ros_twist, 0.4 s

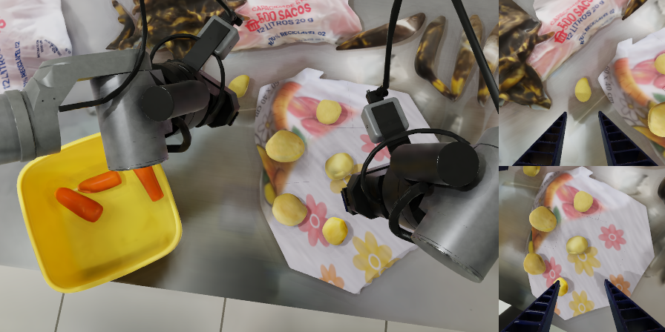R 380 -168 134, 30 18 -94, 44 -90 -3, 61. L 509 63 77, 49 -27 -83, -47 -88 1, 44. Camera 207 -21 838, 24 3 -97, 13 -99 0

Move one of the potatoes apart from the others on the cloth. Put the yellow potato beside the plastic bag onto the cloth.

right_twist: {linear: {x: 0.032, y: 0.041, z: -0.037}, angular: {x: -0.10, y: 0.13, z: -0.21}}
right_gripper: {position: 0.062}
left_twist: {linear: {x: 0.001, y: 0.000, z: 0.001}, angular: {x: 0.00, y: 0.00, z: 0.00}}
left_gripper: {position: 0.044}
